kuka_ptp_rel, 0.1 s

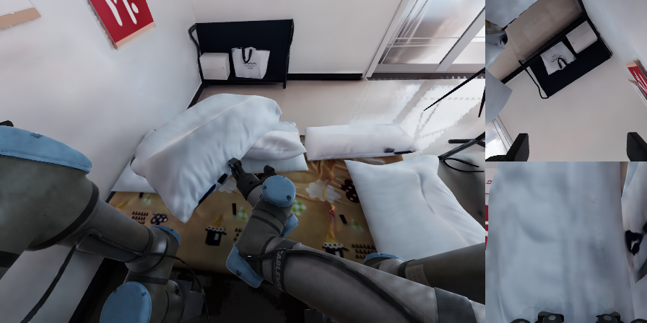R joints -23 -92 -121 -151 -65 -92, 456 122 414, 76 64 -8, -2 -9 -100, 23. L joints 1 -90 -93 -134 17 -11, 378 720 599, 96 -17 -21, 26 82 51, 88. Camera 68 -3 907, 62 11 -78, 12 -99 -5

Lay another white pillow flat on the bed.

R: PTP_REL {A1 2.20, A2 0.31, A3 -0.86, A4 0.72, A5 4.58, A6 -0.08}
R: GRIP(0.4)
